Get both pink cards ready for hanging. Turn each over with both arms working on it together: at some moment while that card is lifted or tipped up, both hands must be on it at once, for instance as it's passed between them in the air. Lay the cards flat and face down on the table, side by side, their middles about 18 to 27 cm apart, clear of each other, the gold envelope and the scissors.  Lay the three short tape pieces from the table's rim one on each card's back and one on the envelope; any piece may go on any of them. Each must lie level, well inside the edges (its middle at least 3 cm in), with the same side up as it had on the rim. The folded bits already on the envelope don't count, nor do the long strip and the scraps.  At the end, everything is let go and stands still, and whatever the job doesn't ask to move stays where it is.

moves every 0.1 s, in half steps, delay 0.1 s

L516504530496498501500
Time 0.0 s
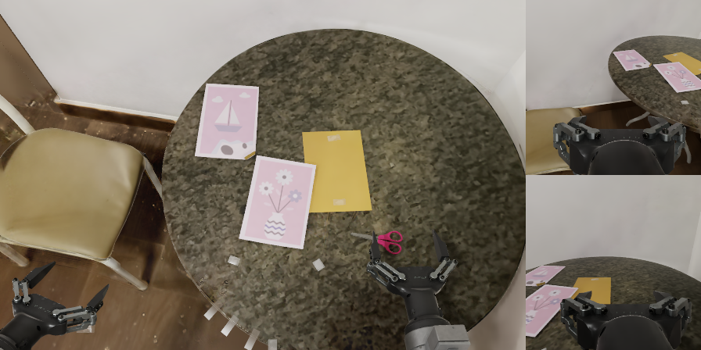C566 R562704312498527596600499502103e558680148 L422703292529558576593503463103e420668148

L532506560494496502500
L555500592494496500495e283446588
L560506605490494502495e210394643
L567530607481494505494e213386712
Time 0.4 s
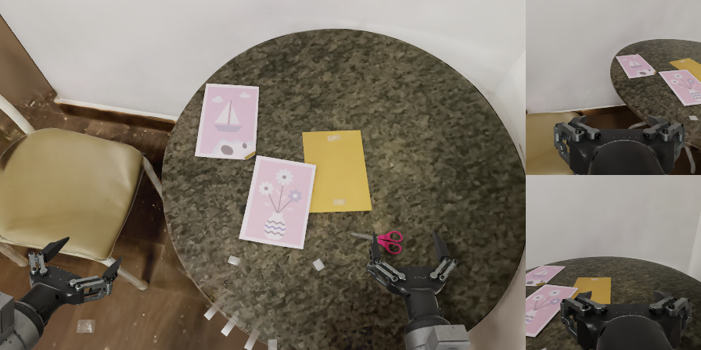C566 R562704312498527596600499502103e558680148 L428702305526558577594503466101e405669160

L572542614475492508500e277418765
L567542622476490509495e347448787
L556536626477490513500e417472777
L543524627484492513495e478490740
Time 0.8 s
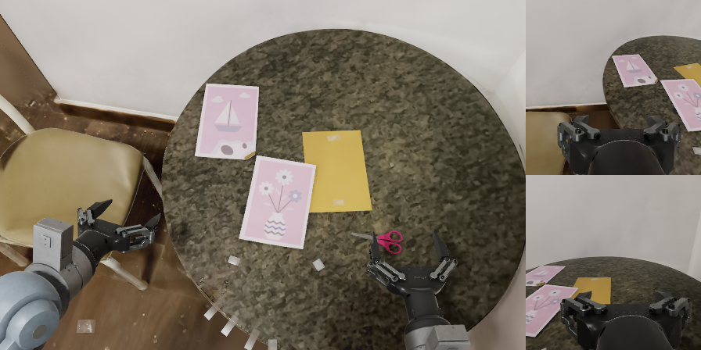C566 R562704312498527596600499502103e558680148 L442707325523567571595498470096e372659198

L547512627487492510500e516500708
L550508629488492509495e539500689
L554504627491492505500
L551506620491492504500
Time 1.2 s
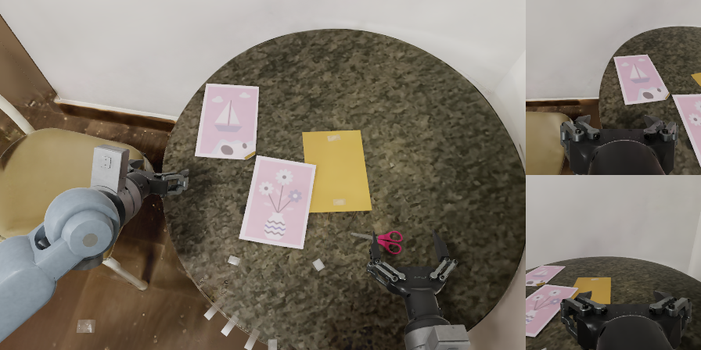C566 R562704312498527596600499502103e558680148 L453710348516575564597500476090e374658238

L550510613489492504500e566476637
L547508617490492506495
L546508619491490504495
L545514616489490504494
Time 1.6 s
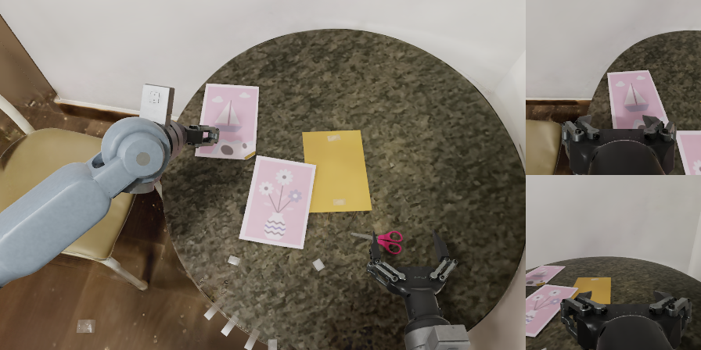C566 R562704312498527596600499502103e558680148 L465712370512580559598500480087e389655265

L542516614487490505500e596438609
L539518607489490504495e599434595
L529520602491490505500
L523534588490490506500
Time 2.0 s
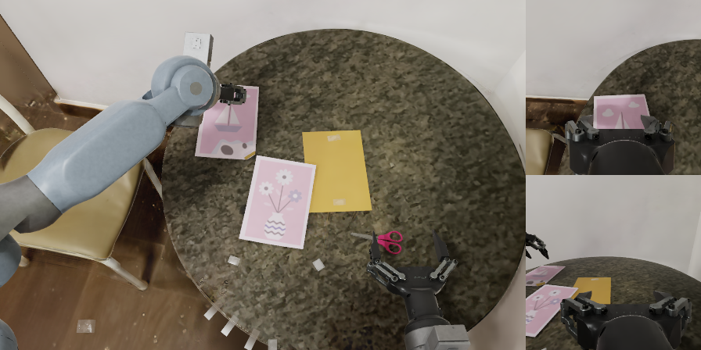C566 R562704312498527596600499502103e558680148 L477716391507585552599501485081e410645286

L522540579487490505500e622436560
L510536571490490506500e621434547
L498524567494488507500
L485512540498492505500
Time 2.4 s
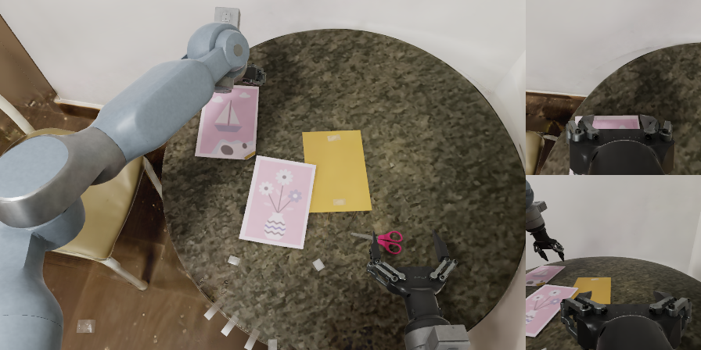C566 R562704312498527596600499502103e558680148 L486724404504589544599500489080e432635296

L475496523502496506500
L482496509
hold
hold
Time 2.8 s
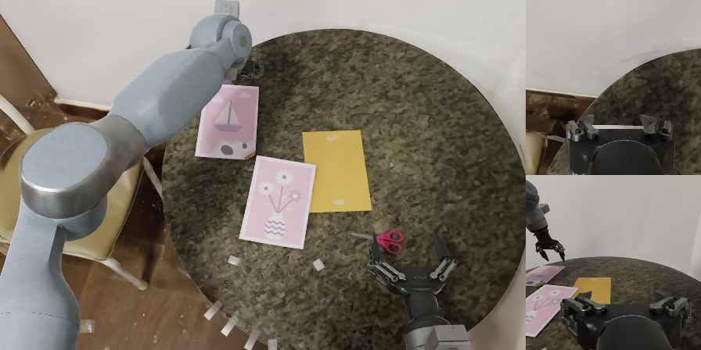C566 R562704312498527596600499502103e558680148 L483725408501590544600503492080e441631298

hold
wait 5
L503516501
L508530503
L503532501
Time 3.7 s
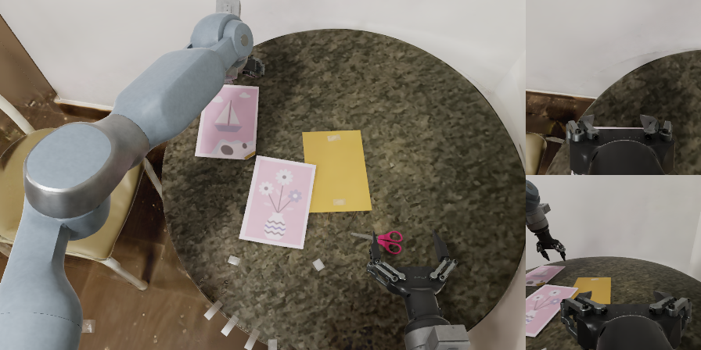C566 R562704312498527596600499502103e558680148 L484725408502589545600502491080e442631298

L496526500
L490512487
L494508468
L502504439499512498500
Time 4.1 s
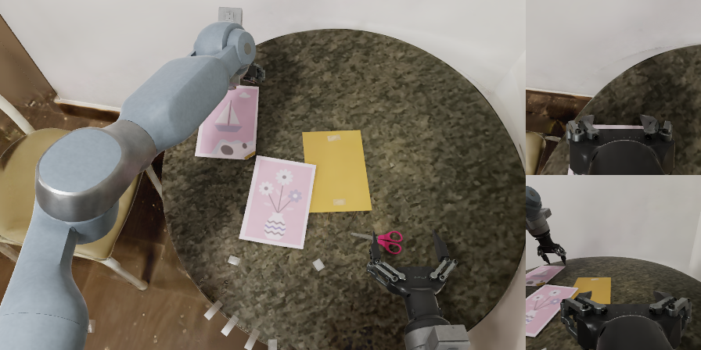C566 R562704312498527596600499502103e558680148 L483729407500589545600503493080e441633297

L513502418499522498500e396470493
L514502402500524500500e401466489
L514502398500524500500
L509504402497524499500
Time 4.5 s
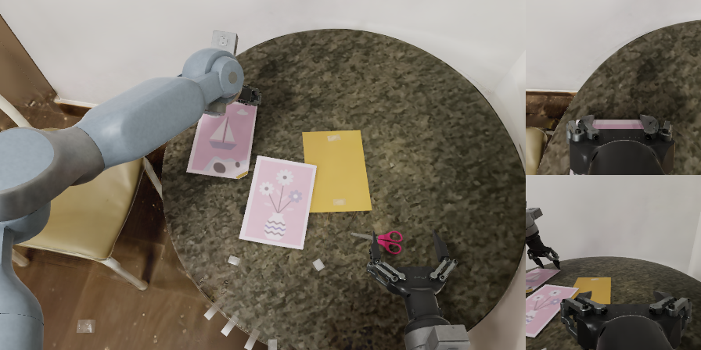C566 R562704312498527596600499502103e558680148 L483729392506589545598503481080e422628296

L501502409498522501500
L498502411500520500500
L493502410500520500500
L489502412500520500500e443470475
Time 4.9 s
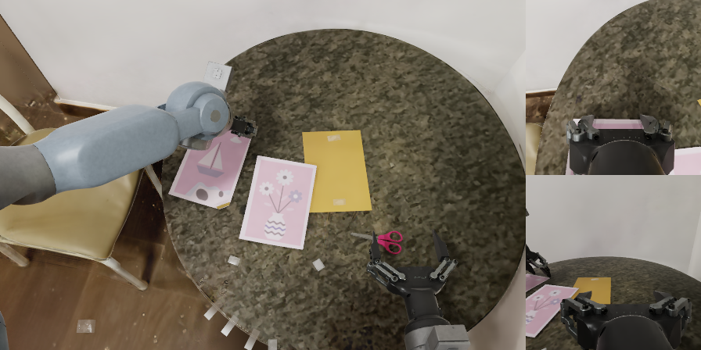C566 R562704312498527596600499502103e558680148 L482729375512589543594503467080e408625291

L489502412497520499500e448468475
L486502426498518501500
L487502439500514500500
L495482465499508498491
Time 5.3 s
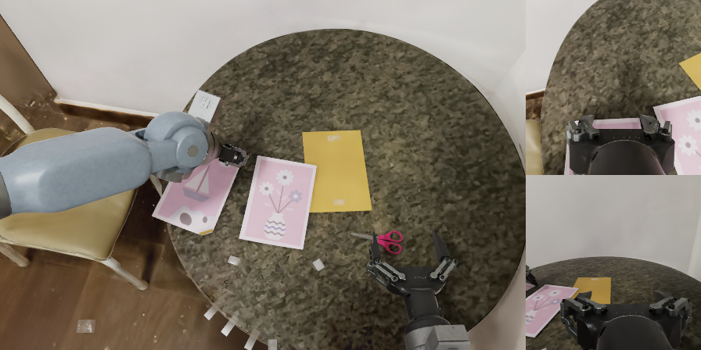C566 R562704312498527596600499502103e558680148 L479729361517589541590503456080e397620286

L498460488499502498491e490462495
L473444476498492473488e431468450
L444444451494482446493
L414458428489478438490
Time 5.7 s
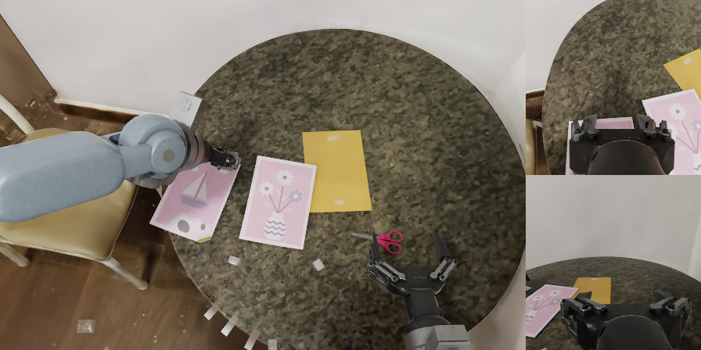C566 R562704312498527596600499502103e558680148 L475721355529587540590490457068e388615278

L430456420491480437493
L427468421492478436490
L427480421492478436493
L418504420489480438490
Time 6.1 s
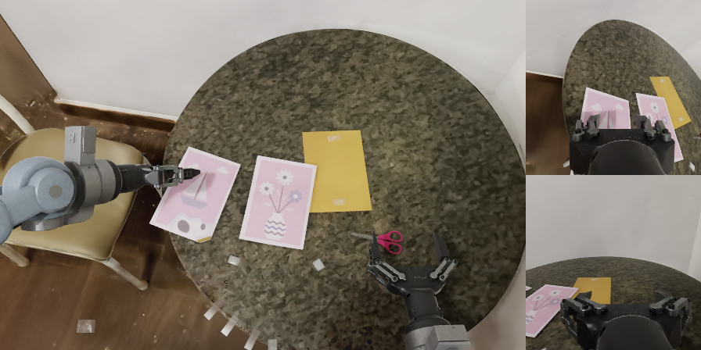C566 R562704312498527596600499502103e558680148 L461713340560568543580446472058e365617249

L414520422489480438493
L405540427489476440490
L403552426488476440493
L417562436488478440492e511556517
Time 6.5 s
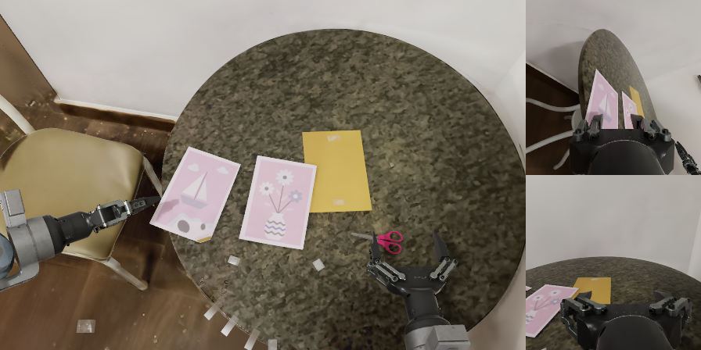C566 R562704312498527596600499502103e558680148 L446714325580536549547413486047e360620235

L433568449488478442495e523586538
L466570474489480450500
L487570494490484459500
L498542501496492478500
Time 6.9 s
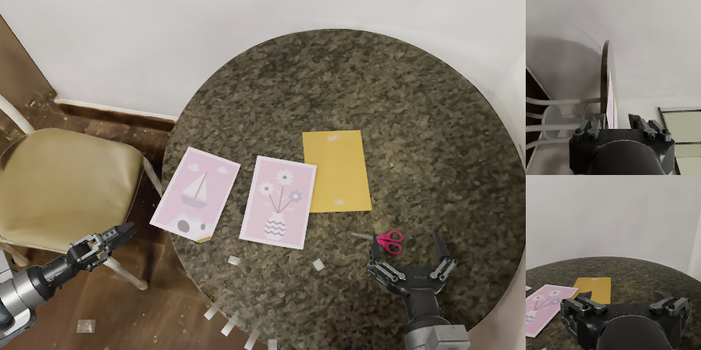C566 R562704312498527596600499502103e558680148 L437724317580505560509400497041e364634241

L495522498
L490502502
L496500501
L496500501
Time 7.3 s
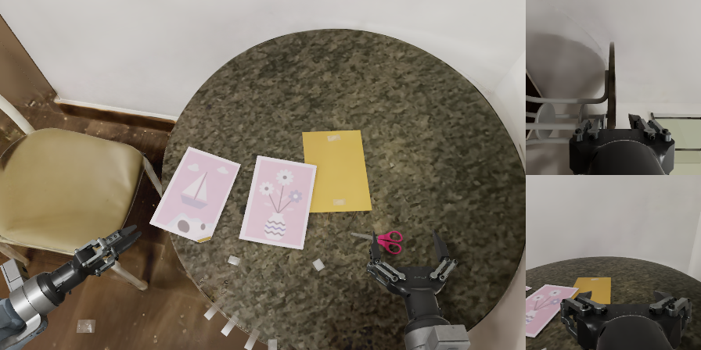C566 R562704312498527596600499502103e558680149 L437728317579502561503400499041e368642245

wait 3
R490498508498500507500 L520500512500500500487
R481494516498500516500 L541500523500500500487
R469488525498500522493e525516525 L558496527499502498479
R465486526497502525493e535516529 L560494528501502497485
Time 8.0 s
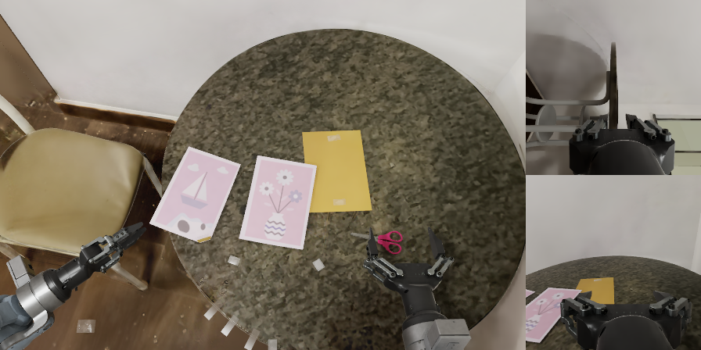C566 R560704314496528596600507502103e557682151 L441729320579503561504400499028e368642245

R461488528495500526491 L537494518502500499475e502514493
R461486528495500526495 L517494506500500500481e496510484
R467486530497502525493e512522536 L499500498497500499491
R465486531498502527495e523518538
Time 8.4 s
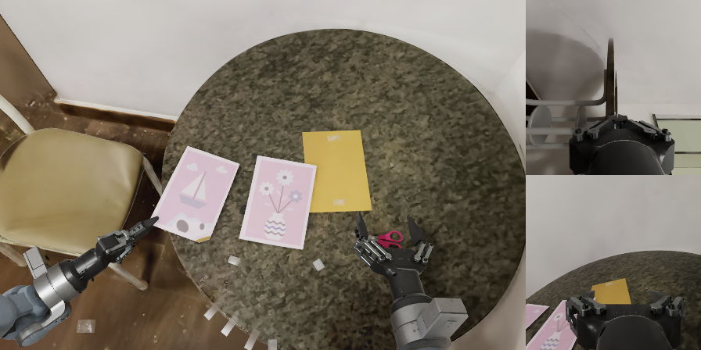C566 R552702319492531595597526500093e559686157 L447728323579502562504400499002e369644245

R462490530497500525493 L504480499506502504500
R463490527495500526495 L506460500511502506500
R463490527496500527493e504520539 L514440514528496523498
R467488530496500527495e518516540 L526434522541492540498
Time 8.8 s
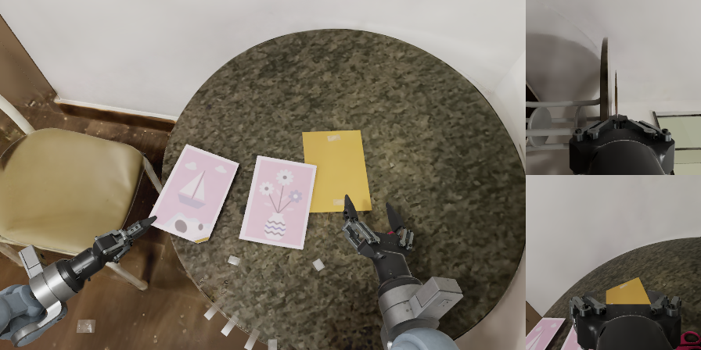C566 R544700325486531594590544498086e558690164 L447724323579503562510401492002e367640243

R466490528494500524493 L538424526548490546498e475458464
R464490529495502526495 L543424528550490547498e481468469
R462490530496502527493e500514539 L545428528552490546498
R464492529495500526495e519512538 L542434525550490547498
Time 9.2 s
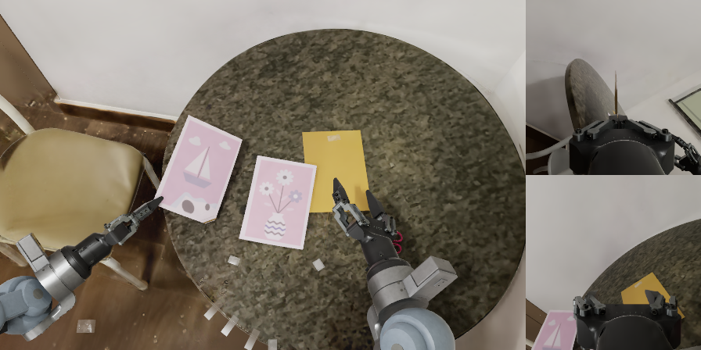C566 R537698330481532593579561495078e557694172 L453712330572507569546420461002e363633238

R466490528496500523493 L541436529550488547498
R466490528497502525495 L540442525551488549498
R463492527496502527493e501510536 L542450525549494550498e502508499
R464492529496500527495e520508540 L542454526547498550498e504516499
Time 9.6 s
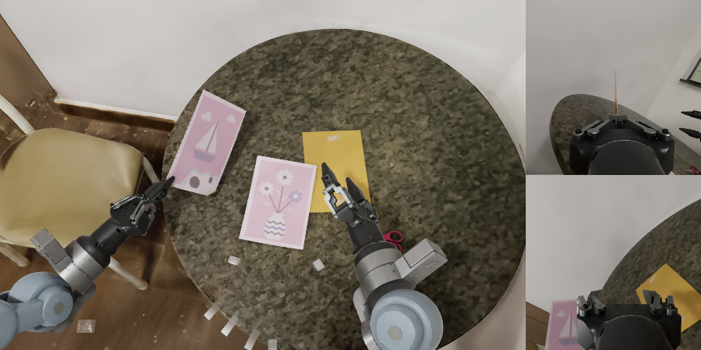C566 R530696336476530592566575492071e555696180 L459700336563505577573462443002e362630239

R466492528494500524493 L534466527548498552498
R466492528495500526495 L537474524547502555498
R463490527496500527493e506506536 L535478529545502555498
R469492529495502526495e521504537 L534476532547502555498
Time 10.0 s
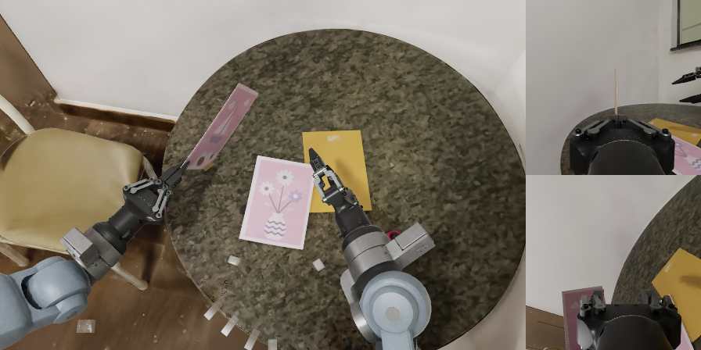C566 R522693341471528591550586490063e554698187 L466694341562503578577515438002e363633240

R466492528496502523493 L534480527547504555498e510524509
R463492527495500526495 L532484528548502557498e509526507
R463494527493500526493e506504536 L527492530546500557498
R467490530495502526495e522502539 L533492530543502556498
